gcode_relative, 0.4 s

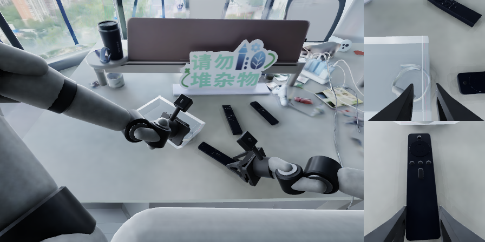R 381 -119 32, 49 57 -65, 75 -66 -1, 37. L 482 42 84, 58 -51 -63, -66 -75 -1, 25. Base. Camera 62 59 546, 70 -1 -71, 1 -100 2

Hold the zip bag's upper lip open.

T1 G91 G1 X0.0 Y0.0 Z0.0 A0.0 B0.0 C0.0 S0.3
T2 G91 G1 X0.5 Y2.6 Z0.0 A0.4 B0.3 C0.4 S26.9
